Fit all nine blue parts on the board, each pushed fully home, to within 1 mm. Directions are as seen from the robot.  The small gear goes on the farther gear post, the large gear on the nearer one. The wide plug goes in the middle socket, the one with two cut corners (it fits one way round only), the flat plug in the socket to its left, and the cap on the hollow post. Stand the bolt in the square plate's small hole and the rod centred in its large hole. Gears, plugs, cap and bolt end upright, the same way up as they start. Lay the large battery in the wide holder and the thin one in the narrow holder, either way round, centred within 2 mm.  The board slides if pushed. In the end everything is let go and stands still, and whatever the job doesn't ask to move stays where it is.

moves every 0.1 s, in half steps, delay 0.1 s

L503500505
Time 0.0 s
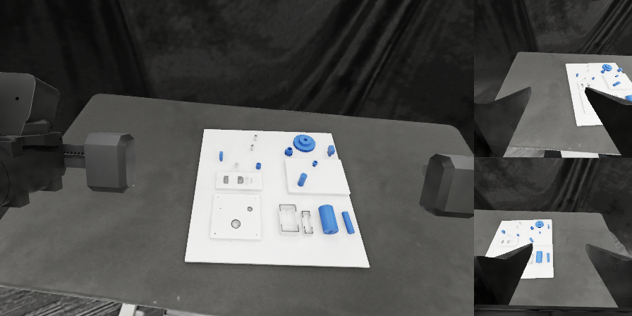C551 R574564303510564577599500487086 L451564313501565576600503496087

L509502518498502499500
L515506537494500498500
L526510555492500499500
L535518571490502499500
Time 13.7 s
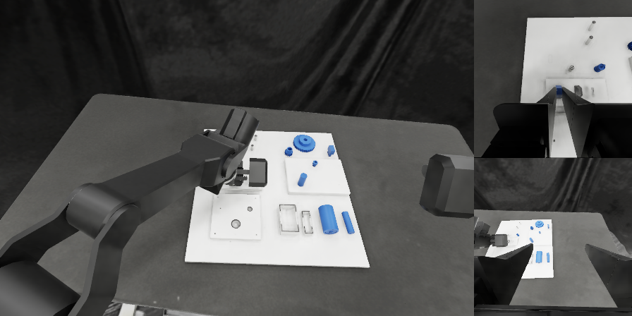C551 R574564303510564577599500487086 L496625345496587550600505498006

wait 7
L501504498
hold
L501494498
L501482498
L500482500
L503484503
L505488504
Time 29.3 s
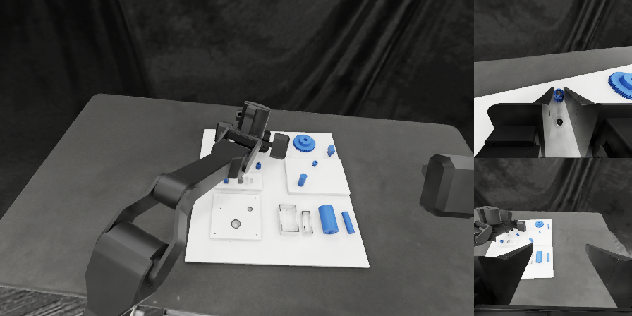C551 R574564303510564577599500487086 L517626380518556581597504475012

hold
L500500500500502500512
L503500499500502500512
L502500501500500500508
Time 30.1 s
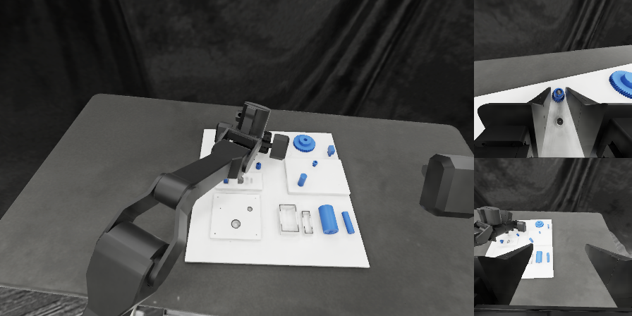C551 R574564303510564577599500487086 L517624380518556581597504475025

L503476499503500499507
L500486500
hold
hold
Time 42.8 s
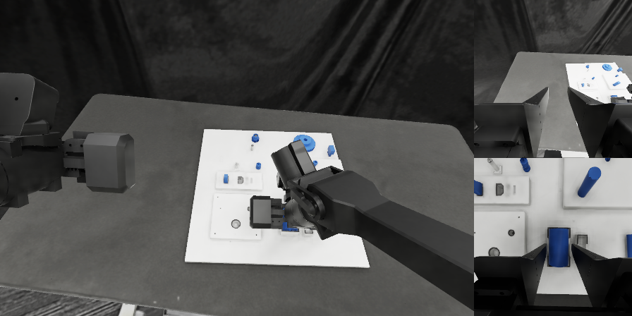C551 R531627317505594535600497493041 L451564313502565576600503495030

R499468502
R499480502
R500482500
R501476498
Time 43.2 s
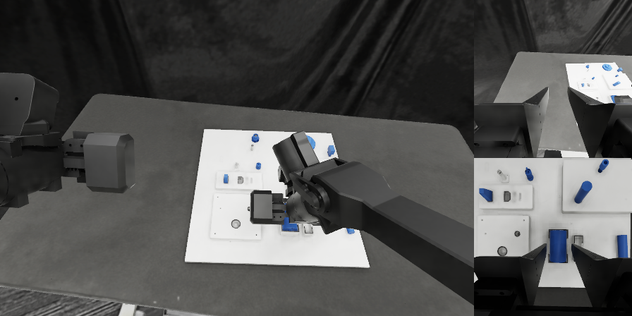C551 R531622317505594535600497493041 L451564313502565576600503495030

R500468500
R500482500
R500494500
hold
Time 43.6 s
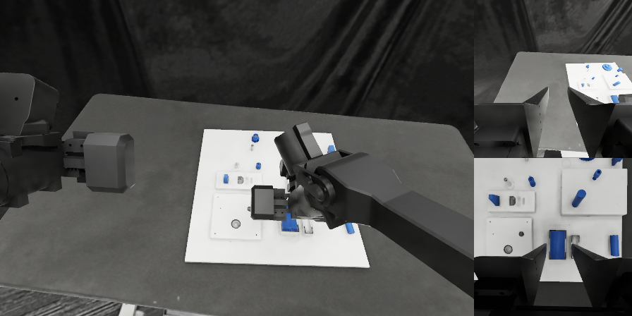C551 R531618317505593535600497493041 L451564313502565576600503495030

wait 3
R516504503
R557516506498498499500
R605526508498496499500
R635532501499492497500
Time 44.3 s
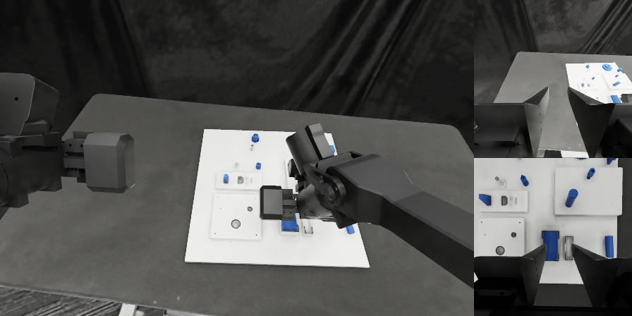C551 R545622318505594534600497494041 L451564313502565576600503495030

R638532491501492498500
R617528484503494499500
R575520485
R530508493
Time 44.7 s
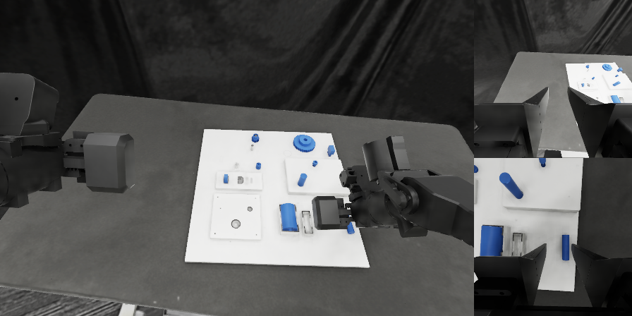C551 R564626316504593535600497498041 L451564313502565576600503495030

R505500497
hold
hold
hold
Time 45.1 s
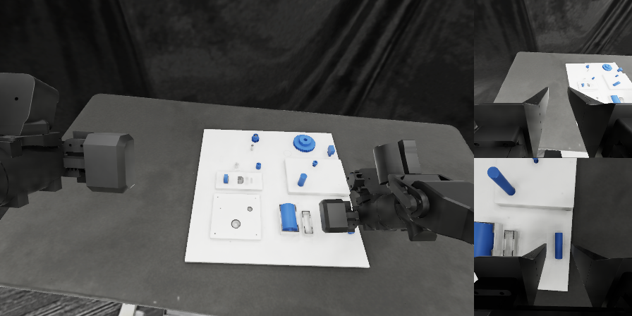C551 R564626316504593536600497498041 L451564313502565576600503495030

hold
R498506499500498500488
R498512499500498500488
R501516498
R501518498498500499506
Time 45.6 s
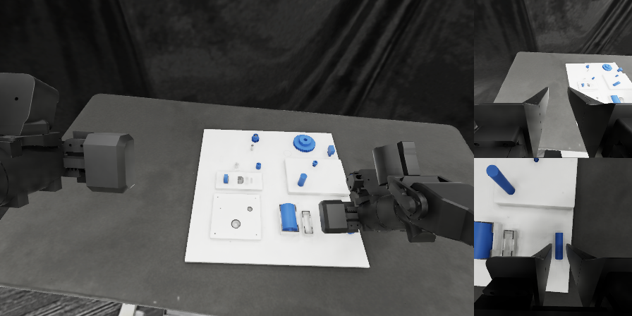C551 R564628316503593536600497499030 L451564313502565576600503495030

R503512499
R501510498
R501512498
R500510500
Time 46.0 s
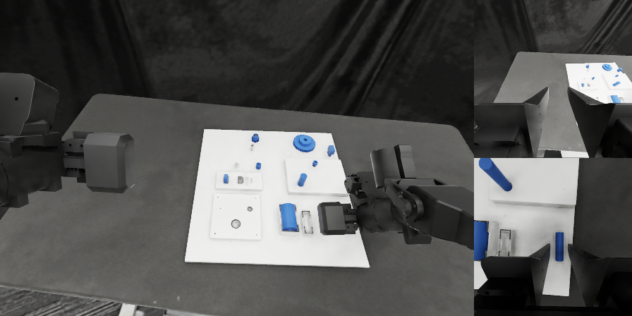C551 R564630316503593536600497499029 L451564313502565576600503495030

R500508500500500500494
R501508498500500500494
R501508498500500500482
R501504498498500499489
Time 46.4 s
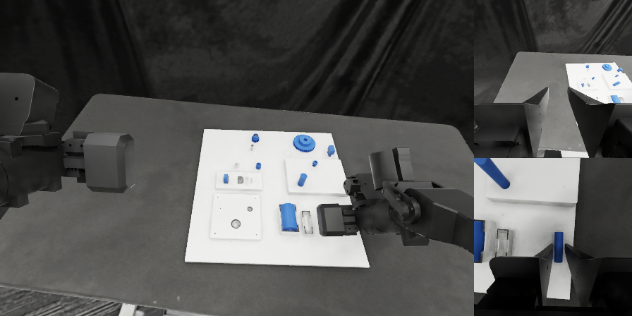C551 R564631316503593536600497499013 L451564313502565576600503495030

R501504498497500501494
hold
hold
hold
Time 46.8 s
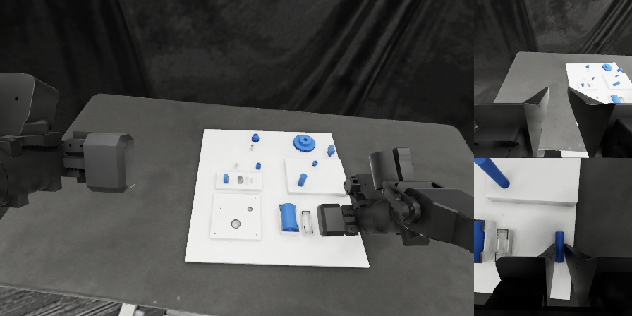C551 R564631316503593536600498499012 L451564313502565576600503495030

R501500498500500500504
hold
R500500500
R501496503
R502490501
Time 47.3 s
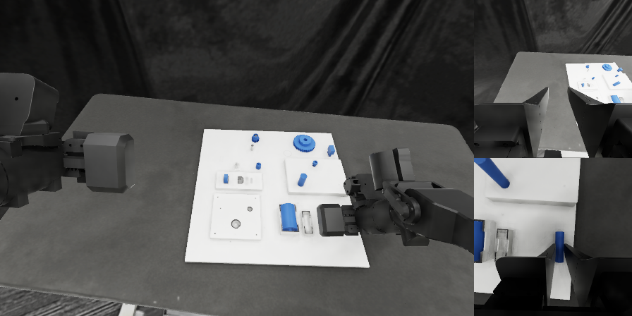C551 R564631316503594535600497499012 L451564313502565576600503495030

R498486499
R497478501
R497476501
R499484502
